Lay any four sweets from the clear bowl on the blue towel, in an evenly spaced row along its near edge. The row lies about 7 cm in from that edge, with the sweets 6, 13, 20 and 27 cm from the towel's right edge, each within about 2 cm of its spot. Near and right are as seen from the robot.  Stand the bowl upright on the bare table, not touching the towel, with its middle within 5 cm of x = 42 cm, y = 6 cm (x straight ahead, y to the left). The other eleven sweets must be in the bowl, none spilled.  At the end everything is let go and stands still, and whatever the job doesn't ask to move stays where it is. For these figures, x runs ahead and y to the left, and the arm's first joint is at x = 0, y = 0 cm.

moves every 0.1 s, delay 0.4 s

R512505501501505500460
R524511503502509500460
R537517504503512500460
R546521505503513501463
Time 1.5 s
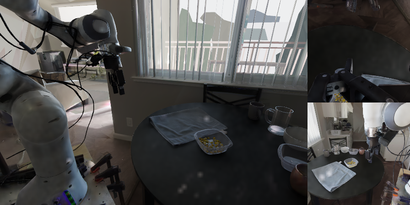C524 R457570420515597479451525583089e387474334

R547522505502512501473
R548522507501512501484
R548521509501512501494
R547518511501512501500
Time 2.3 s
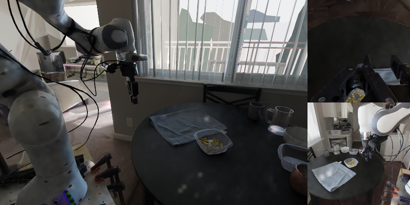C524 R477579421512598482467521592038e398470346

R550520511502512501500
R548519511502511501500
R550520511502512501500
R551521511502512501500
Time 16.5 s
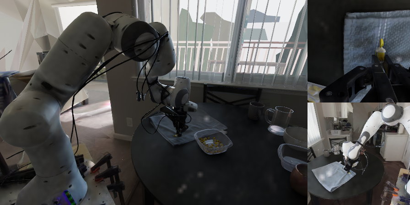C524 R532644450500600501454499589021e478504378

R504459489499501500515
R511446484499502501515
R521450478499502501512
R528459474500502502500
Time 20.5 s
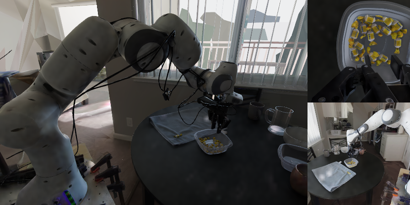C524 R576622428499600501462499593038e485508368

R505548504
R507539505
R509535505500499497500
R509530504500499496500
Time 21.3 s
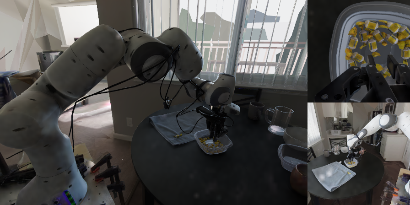C524 R575638428496600501462498593027e488516370

R508517503499499496500
R508516503499499496500
R508515502499499496500
R506511501499499496500
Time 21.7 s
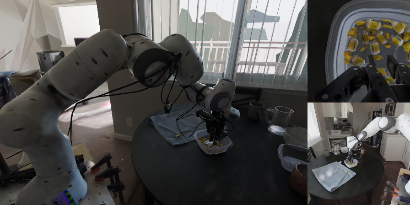C524 R575642428496600501463498593027e490520370

R504508501500499495500
R502504500500499495500
R499501499499499496500
R496501497499499496500
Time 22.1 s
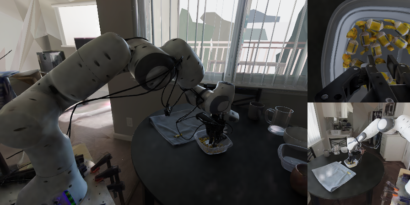C524 R575646428496600500462498593027e491522371

R494502496499499496500
R495501496499499496500
R496499496499499497500
R497498496499500497500
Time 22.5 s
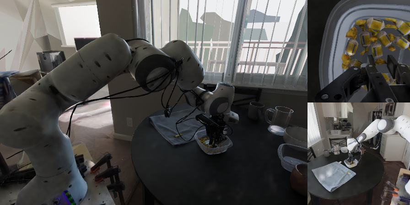C524 R575647429496600501462498593027e491523371

R497498496499500497500
R497498496499500497500
R497498496499500497500
R496498496499500497500
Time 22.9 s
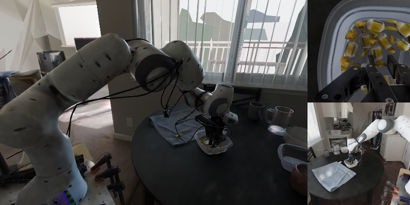C524 R575648429497600501462498592027e491522371

R495498496
R496498497
R497498498
R499498500
hold
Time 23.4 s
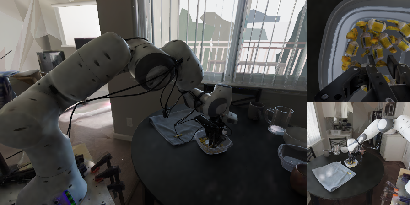C524 R575648428500600501461499592027e490521371

hold
R501501501
R501501501
R501501501
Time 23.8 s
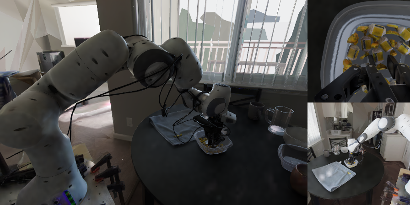C524 R574647427500600500462500592027e490520370

R501501501
R501501501
R501501501
R501501501
R501501501500500500473
R500501500500500500473
R500501500500500500476
R499501500500500500486
R499492500500500500486
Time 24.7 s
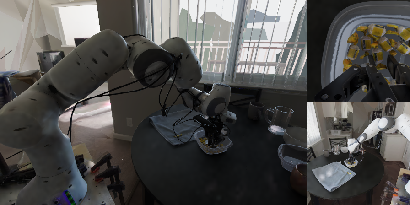C524 R574647427500600500462500592024e490519370

R499482500500500500486
R497463501
R495445502
R482438509
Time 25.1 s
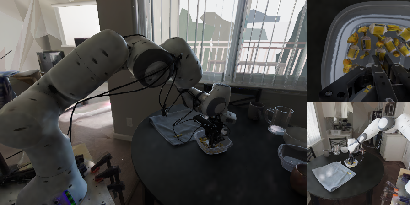C524 R574647427500600500462500592014e489519370

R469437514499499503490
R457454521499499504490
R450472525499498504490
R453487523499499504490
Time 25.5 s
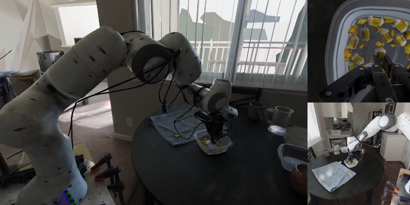C524 R576637429503600501462500592014e487514370

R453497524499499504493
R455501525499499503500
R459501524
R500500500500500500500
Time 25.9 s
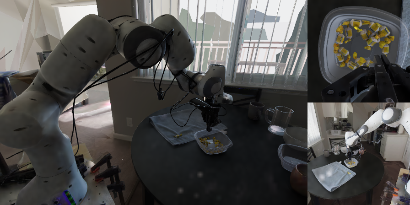C524 R567626437502600501459500591000e482506371

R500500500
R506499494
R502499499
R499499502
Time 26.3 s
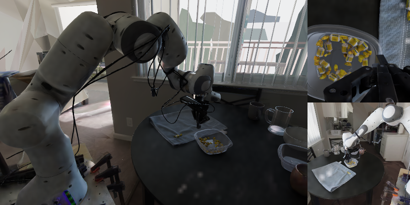C524 R557627444500600500458500591000e480504374

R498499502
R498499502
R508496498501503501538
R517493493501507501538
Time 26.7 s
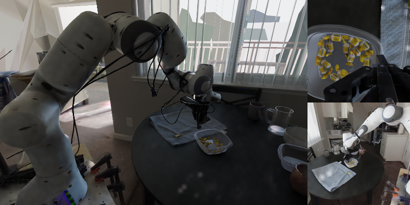C524 R559627442501600499459501591000e480504374

R527490489501510501535
R531489487500510502525
R529491488500509503515
R522495492500507503505
R518499496500509503500
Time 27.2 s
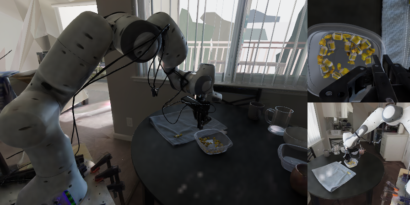C524 R562626441502600500463501593023e480504373

R514501497500511504500
R510502500500509504500
R510502500500510503500
R509502500500510503500
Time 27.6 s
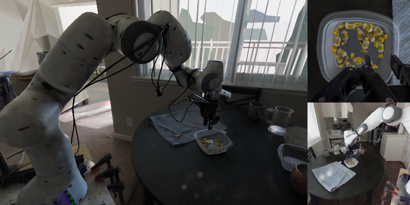C524 R570622437503600500470501595038e481505373

R509501499500510503500
R509501499500509503500
R509500499500509503500
R509500499500510503500
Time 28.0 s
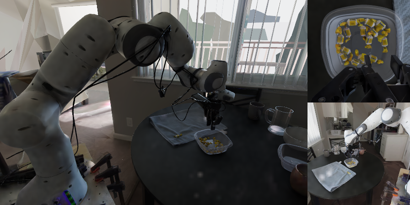C524 R573622436502600500478500598038e482506373

R506501500500508503500
R504502501500505503500
R502503503500503503500
R500503503499502503500
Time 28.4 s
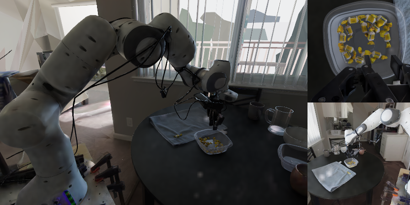C524 R575621434502600501487500599038e483507372

R500503503499502503500
R500503503499502503500
R501503503
R501502502
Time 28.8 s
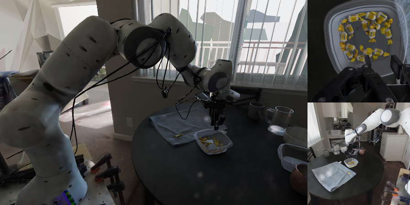C524 R576621434502600501490499599038e483508373

R501502501
hold
hold
hold
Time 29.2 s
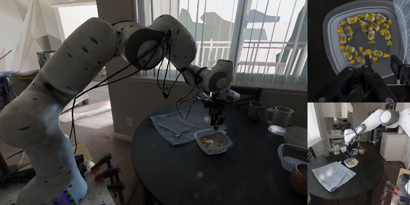C524 R576622435499600500491500600038e484509373

hold
hold
hold
hold
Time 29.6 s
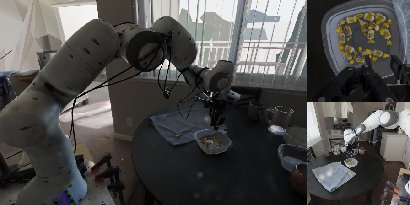C524 R577622435499600500491500600038e484510374

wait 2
R499511500500496500489
R498523500500492500489
R498538500500488500492
R499548501501486500500
R503541502501488498500
R506537502501487497500
R508531501501486497500
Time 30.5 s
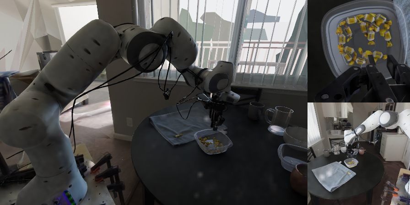C524 R575625435498600500488500599027e485512374

R509522502501488497500
R510519502501492497500
R510517503501494497500
R510517503501495497500
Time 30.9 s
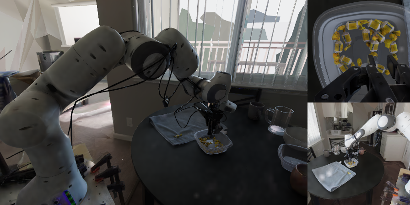C524 R573637435496600499478500597027e487517375

R510517503501496496500
R510514503501496496500
R509513503501497496500
R509512502501497497500
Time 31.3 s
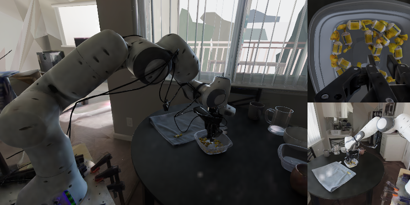C524 R573642434496600499474500596027e488520375

R507511501501497497500
R506509501501497497500
R505507500501497496500
R504505499501497496500
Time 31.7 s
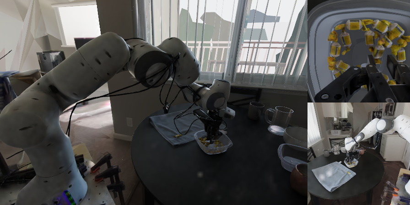C524 R573645435496600500473499596027e489522375

R504504499500497497500
R503504499500497497500
R503504499500497497500
R502504499500497497500
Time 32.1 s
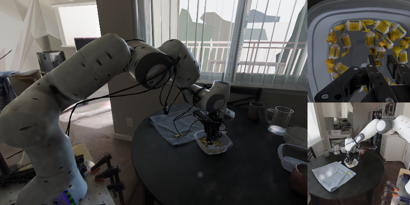C524 R574646435496600500474499596027e489523376

R503504499500497497500
R502503499500497498500
R501502499
hold
hold
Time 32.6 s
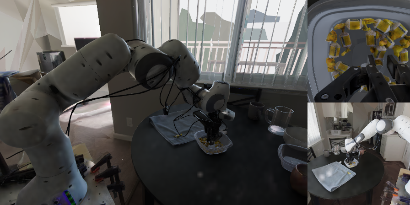C524 R574647435498600500473499596027e489523376

hold
hold
hold
R499499499500500500473
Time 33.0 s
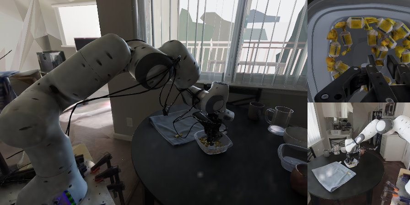C524 R574647435499600500471500596027e489523376

R499499499500500500473
R498499499500500500476
R498499499500500500486
R498488498500500500486
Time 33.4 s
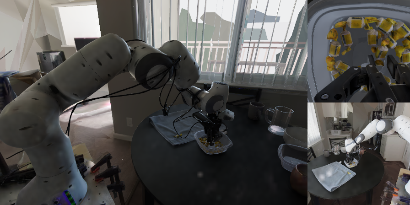C524 R574647435499600500470500596024e489523376

R497476497500500500486
R495455497
R492437497
R476433506500498502490
R460436514500497503490
